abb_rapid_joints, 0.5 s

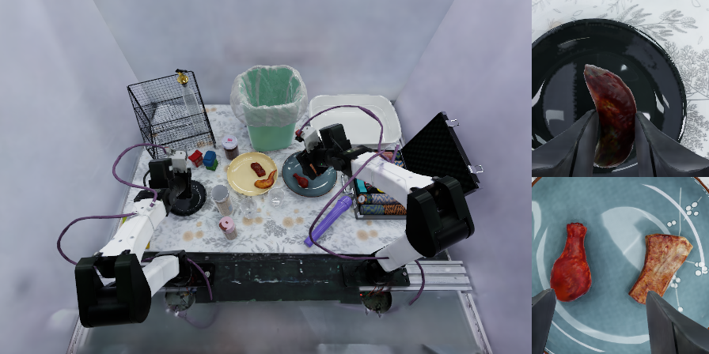R joints 25 91 59 -17 -11 -18, 353 -120 108, 51 43 -75, 71 -70 8, 58. L joints 4 63 32 -16 3 5, 282 321 84, 68 1 -73, -2 -100 -2, 22. Camera -119 25 848, 50 1 -87, 0 -100 -2
T_ROB_R: MoveAbsJ [24.5,90.9,58.7,-17.0,-11.1,-18.2], vmax, fine, tool0;
T_ROB_R: g_MoveTo 58.3;
T_ROB_L: MoveAbsJ [3.6,63.1,31.9,-15.8,2.7,4.6], vmax, fine, tool0;
T_ROB_L: g_MoveTo 22.4;

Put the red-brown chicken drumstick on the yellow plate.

T_ROB_R: MoveAbsJ [26.3,88.2,56.7,-20.8,-11.8,-19.8], vmax, fine, tool0;
T_ROB_R: g_MoveTo 59.4;
T_ROB_L: g_MoveTo 17.8;
